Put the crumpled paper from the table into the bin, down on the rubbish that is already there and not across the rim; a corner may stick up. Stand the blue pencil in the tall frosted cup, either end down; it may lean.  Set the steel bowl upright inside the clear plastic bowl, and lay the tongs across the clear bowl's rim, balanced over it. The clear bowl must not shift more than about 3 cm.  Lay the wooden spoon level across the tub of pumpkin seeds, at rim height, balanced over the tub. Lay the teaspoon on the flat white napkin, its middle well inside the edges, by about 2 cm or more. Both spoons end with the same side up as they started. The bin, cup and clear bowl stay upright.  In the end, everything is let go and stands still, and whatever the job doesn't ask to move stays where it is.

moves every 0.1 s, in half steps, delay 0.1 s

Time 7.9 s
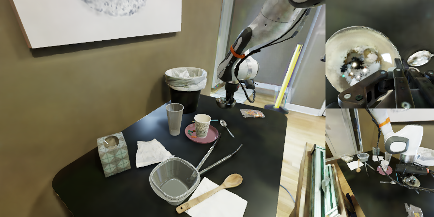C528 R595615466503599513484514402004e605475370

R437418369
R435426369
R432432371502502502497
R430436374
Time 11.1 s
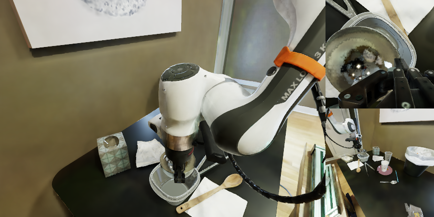C528 R508605333501599514494514401004e594462321

R476500509
R483502506
R491504503
hold
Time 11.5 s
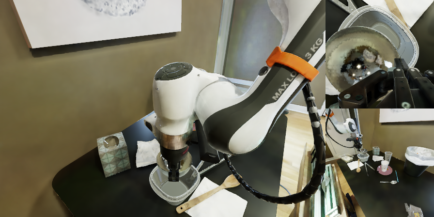C528 R505605334501599514491514401004e593463321

hold
R504498499
R504496501
R504496501
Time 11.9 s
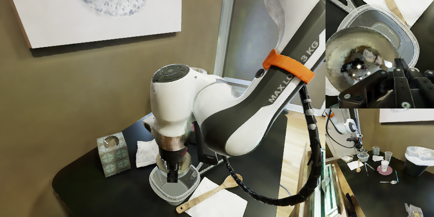C528 R504606334502599514491515401004e592464321

R502496500
R502496500
R502496498
R502496498
R502496498
R502496498
R502496498
R502496498
R504498501
R504498501
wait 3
R498520500
R492540501
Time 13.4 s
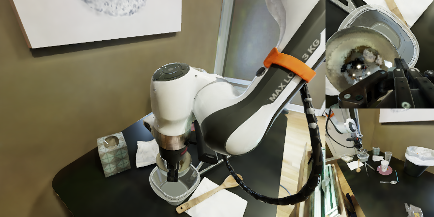C528 R505605334502599514491515402004e592463321

R488562500
R484580500
R480594499
R476598500
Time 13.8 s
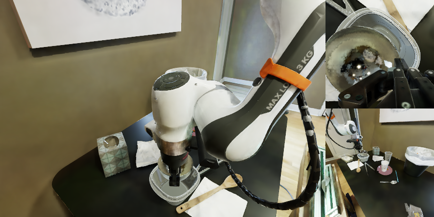C528 R506611334503599514491514401004e589465321

R474594500
R471588502
R473572502
R475558504501500506497
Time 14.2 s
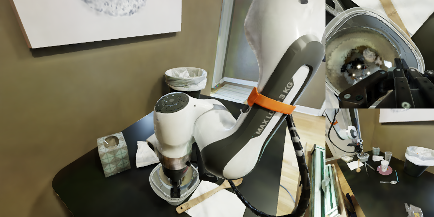C528 R507622334504599514492514401004e582471320

R479540503501500506497
R481528503501502506497
R481520503
R481518505
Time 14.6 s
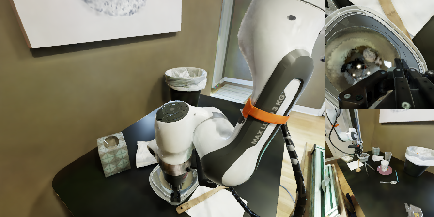C528 R507626333504599513492514401004e579473320

R481518505501500506514
R481518503501500506509
R485516504501500504507
R490514502
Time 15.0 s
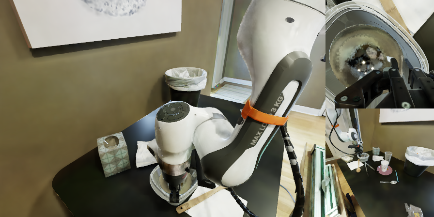C528 R505627334502599513491513401014e579474320

R493510503
R496506501
R500504502
R502504502
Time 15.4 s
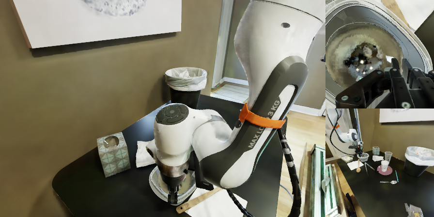C528 R504628334501599514491514401013e578475320

R502504500
R504504501
R504502501
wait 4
R509478497
R513456494
R516426490
R518400487
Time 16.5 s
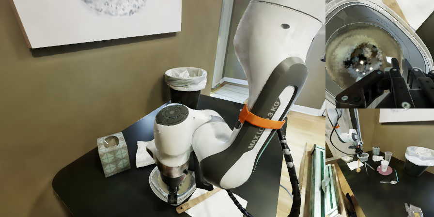C528 R504627334500599514491514401013e579474320

R555374496498494498500
R592360506497486495500
R634372522493474495500
R661386534489464494500
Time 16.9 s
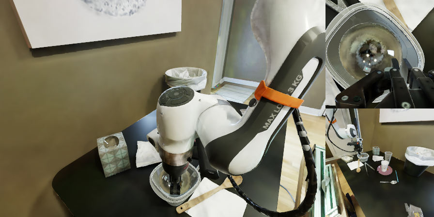C528 R507615334500599514494514401013e587467321

R669434543487456494510
R665474545485452494510
R639532533482452497519
R612578525482450501512
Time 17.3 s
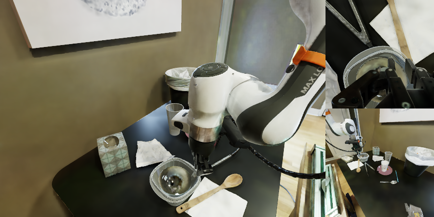C528 R528609342502600509514509401024e602458325

R579606514486454502514
R553620508488460502505
R535608497490468501500
R525592494492476501500
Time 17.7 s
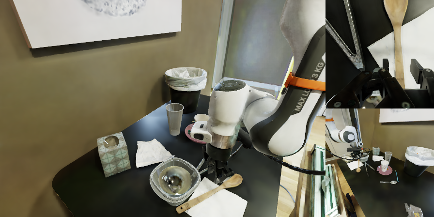C528 R541622345501600504533503406039e598460328

R511554494493484503500
R497522495495490503500
R488500498497494504500
R486488500
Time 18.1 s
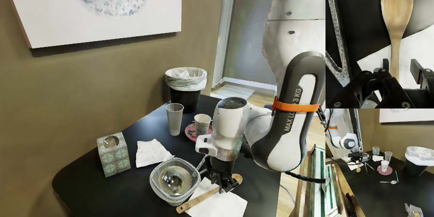C528 R546635344502600501542500409039e587468333

R488486500
R490486499
R494488499
R496488501
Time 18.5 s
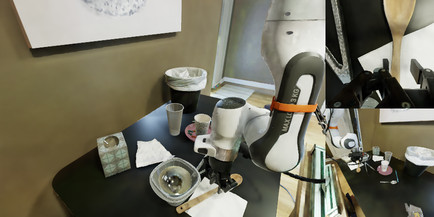C528 R544634344501600500543500410039e587468333

R500490502
R502490502
R504494499
R507496497
